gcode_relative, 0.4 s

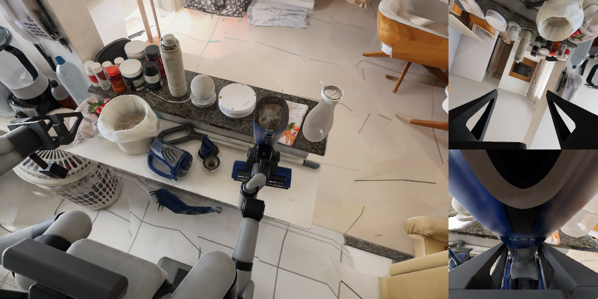R 553 -193 212, 99 15 -6, 15 -99 3, 48. L 275 259 511, 93 0 -37, -14 93 -34, 89. Camera 29 -226 999, 50 17 -85, 33 -94 0

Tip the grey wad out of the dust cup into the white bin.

T1 G91 G1 X1.6 Y51.8 Z59.7 A-14.4 B-2.2 C2.9 S3.3
T2 G91 G1 X0.0 Y0.0 Z0.0 A0.0 B0.0 C0.0 S89.9
